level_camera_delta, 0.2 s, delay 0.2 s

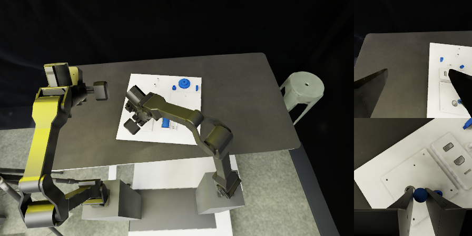R -163 798 425, -35 89 30, 64 -1 77, 13. L -330 600 443, -5 66 75, 100 1 6, 86. Camera 865, 0 88 47, 100 0 0

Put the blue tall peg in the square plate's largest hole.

R495504498500499500487 L500500500
